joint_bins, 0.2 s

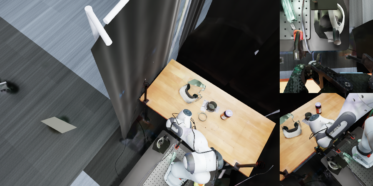R joints 50 -11 -4 -160 18 138 28, 196 264 120, -32 3 -95, -2 100 4, 85. Camera -253 241 1870, 28 25 -93, 66 -75 0

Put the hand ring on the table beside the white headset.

129 128 129 128 127 127 129 254
